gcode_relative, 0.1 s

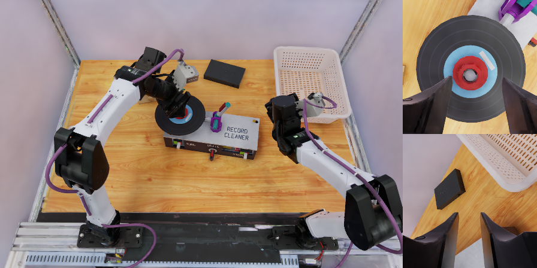R 396 -227 197, 89 -28 -35, -45 -55 -70, 27. L 379 95 199, 26 -62 -74, -90 -43 4, 63. Camera -171 17 974, 50 1 -87, 1 -100 0

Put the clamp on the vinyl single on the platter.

T1 G91 G1 X0.0 Y0.0 Z0.0 A0.0 B0.0 C0.0 S27.7
T2 G91 G1 X-3.4 Y3.5 Z-2.2 A0.5 B0.6 C9.6 S63.8
